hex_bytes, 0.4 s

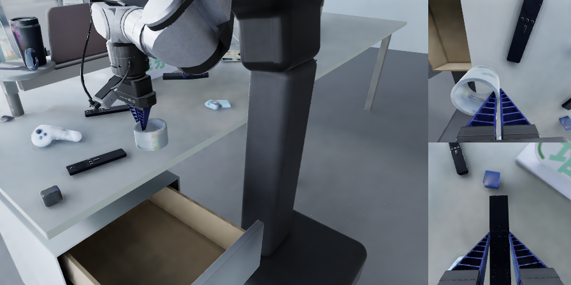R -110 411 1189, -50 87 -3, -7 -1 100, 38. L -191 411 770, 0 100 0, -77 0 64, 8. Camera 754, 0 51 86, 100 0 0

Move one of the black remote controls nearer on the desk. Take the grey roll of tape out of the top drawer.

7DE6C08F28017FB80BFFF6C6A5F7F37FC7FF802FFF
